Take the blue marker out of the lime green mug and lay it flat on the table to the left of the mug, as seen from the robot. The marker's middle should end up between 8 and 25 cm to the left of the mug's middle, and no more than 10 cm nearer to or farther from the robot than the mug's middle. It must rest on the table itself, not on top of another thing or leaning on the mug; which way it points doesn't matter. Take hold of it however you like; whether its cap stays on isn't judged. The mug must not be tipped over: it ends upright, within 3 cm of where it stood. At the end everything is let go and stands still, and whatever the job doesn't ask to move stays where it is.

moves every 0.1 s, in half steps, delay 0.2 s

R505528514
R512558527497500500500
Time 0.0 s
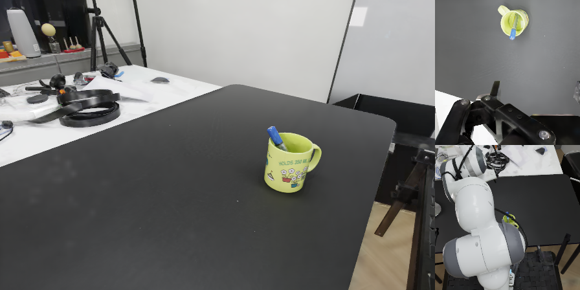C529 R518470329501596529451526417088e621399249

R520600550490498501500
R528630567484498501500
R532648577480496499500
R532656580480496499500
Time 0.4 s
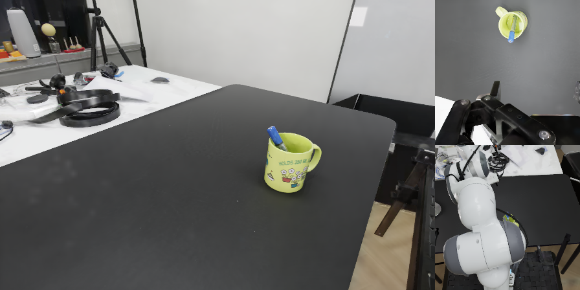C529 R520481333501597525450522416088e618397252

R528658576479494501500
R525660573477494499500
R521662566476494501500
R517664561476496501500
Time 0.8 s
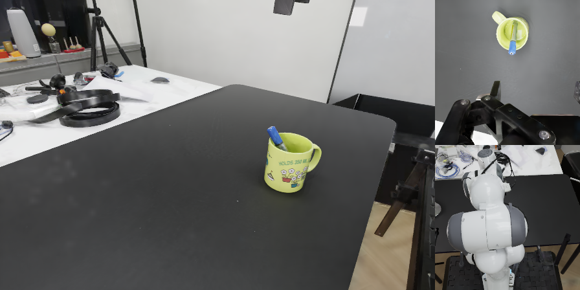C529 R525504344501599514452513413088e608393263

R513656551479496501500
R509646544482496501500
R502614534487498501500
R496586531493498501500
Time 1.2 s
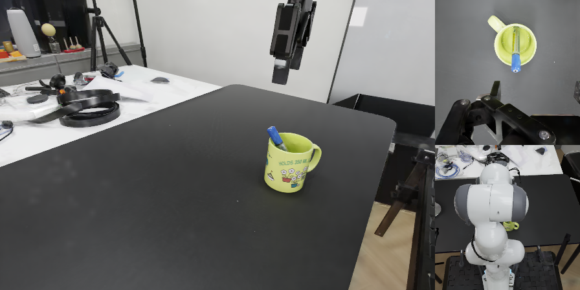C529 R529528350501600503453503412088e594392278

R492550524
R492522518
R493504515
R494496514
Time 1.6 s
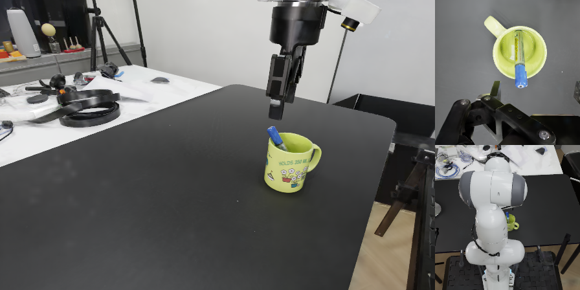C529 R529540352502600500453500412088e585394287

R495494513
R497494511
R498496510
R500498506
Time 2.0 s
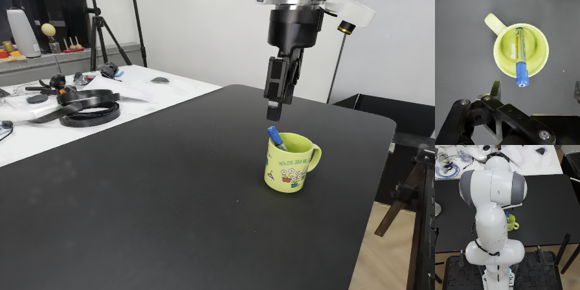C529 R528539352501600500454500411088e584394288

R501500504
hold
hold
hold
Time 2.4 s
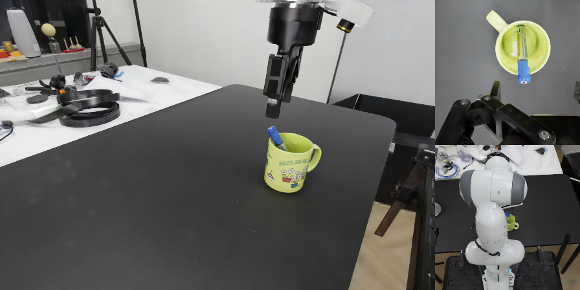C529 R528539353500600500454500411088e584394288

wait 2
R501518504
R501534510
R503534509
R501540507
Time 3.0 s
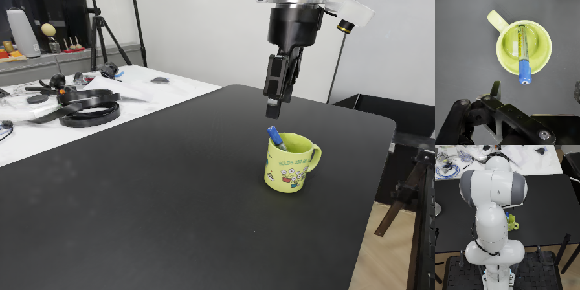C529 R528540354500600500454500411088e583395289

R498536507
R498532507
R497522506
R497518503
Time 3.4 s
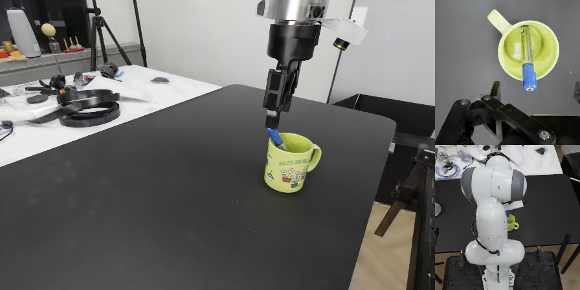C529 R529546355500600500454500411088e579396292

R497518503
R496518501
R496516501
R496516501
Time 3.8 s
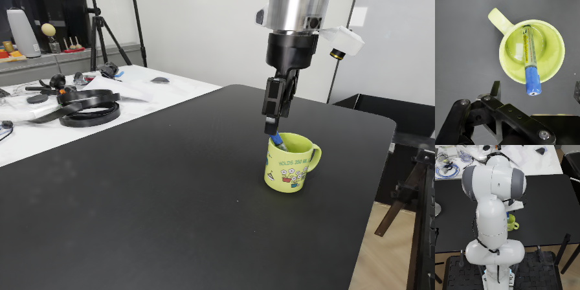C529 R529549355500600500454500411088e577397294

R496516498
R496512498500498500460
R494508497500498500460
R494502497500498500460
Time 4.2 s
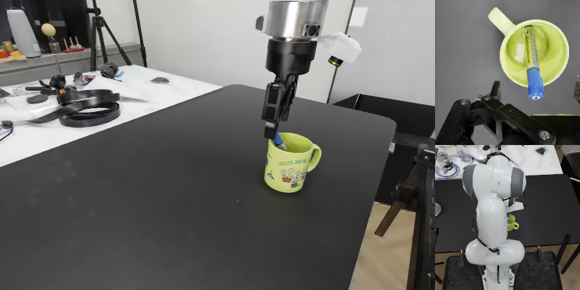C529 R529551355500600500454500411086e576398296

R493500498500498500460
R494500497500498500460
R494500497500498500460
R494500497500500500460
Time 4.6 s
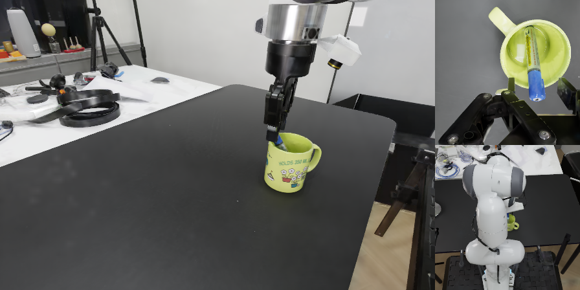C529 R529551356500600500454500411046e575398296

R499500499500500500465
R500500500500500500474
R500500500500500500482
R500500500500500500483
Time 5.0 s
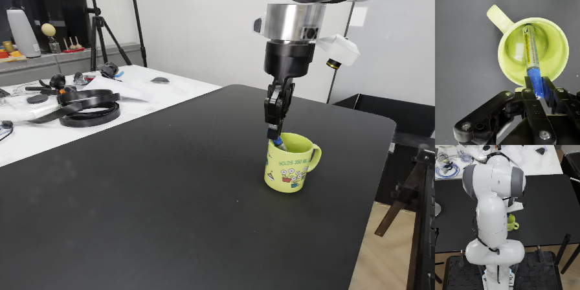C529 R528551355500600500455500411018e575398296

R500500500500500500483
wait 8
R499480501
R494460503
R486422508
R480386508
R470360506493502487490
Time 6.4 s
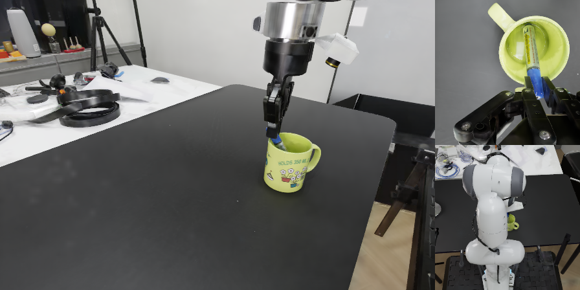C529 R527549356499600500455500411018e577398294

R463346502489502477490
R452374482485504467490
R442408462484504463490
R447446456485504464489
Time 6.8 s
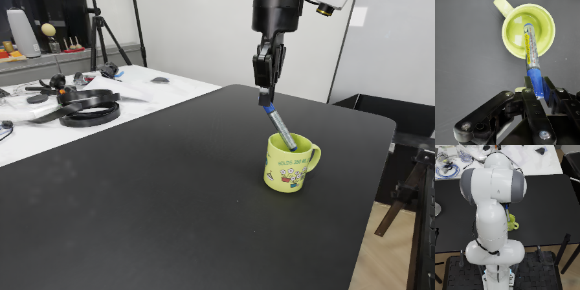C529 R520528357507600495456498410007e581395289

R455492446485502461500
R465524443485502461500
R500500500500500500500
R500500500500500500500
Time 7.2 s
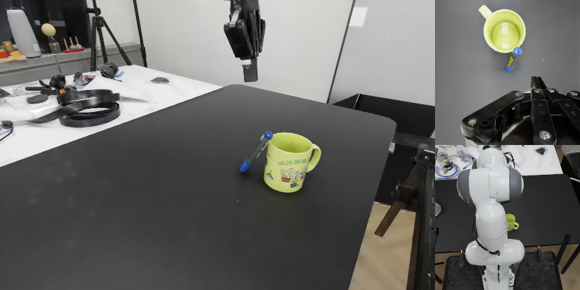C529 R513524349520597487456497410001e578396289

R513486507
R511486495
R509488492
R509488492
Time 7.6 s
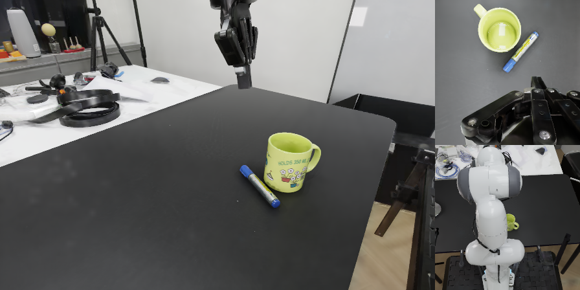C529 R511525350520597488456497410001e576397291

R509488492
R508508503496508496537
R509528516493516493537
R511544523488530487534
R506558530485540481525
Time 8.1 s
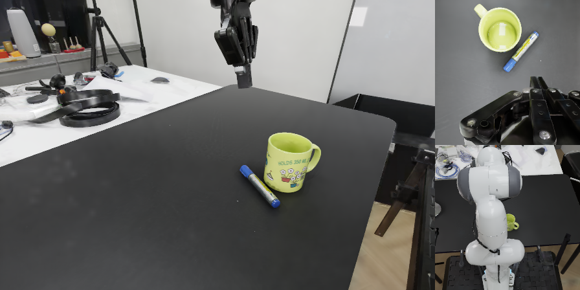C529 R512525351520597487455497411013e574398292

R501564533482544478515
R495566535481546477506
R492566532481548477500
R492566530481548477500
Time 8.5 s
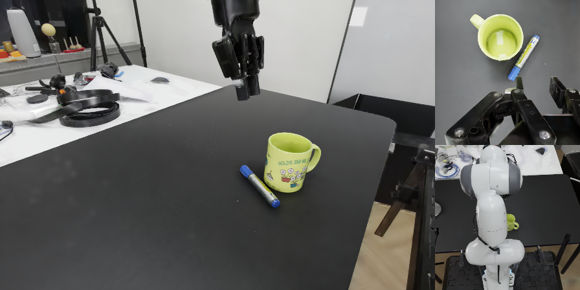C529 R514533354523594476439495421037e569402299

R494566525481548477500
R494566522482546475500
R494550517488534481500
R493546513489532483500
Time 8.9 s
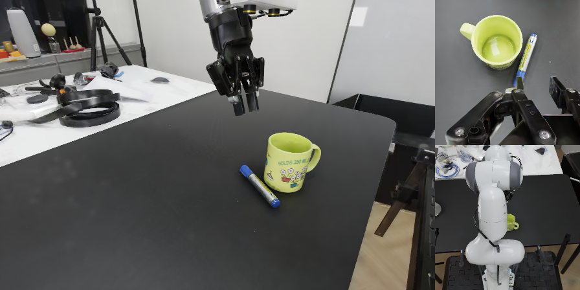C529 R515542358525589463423495436037e561409308

R494540506489530483500
R496534504488530484500
R497530503489524486500
R498526504492520488500
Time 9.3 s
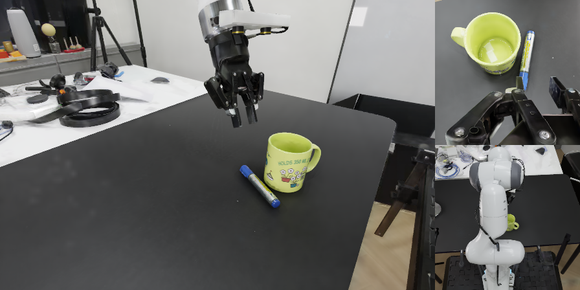C529 R514548359525586455415497447037e557416314

R499524501495516489500
R499522499496514490500
R499522496495512491500
R500522494495512491500
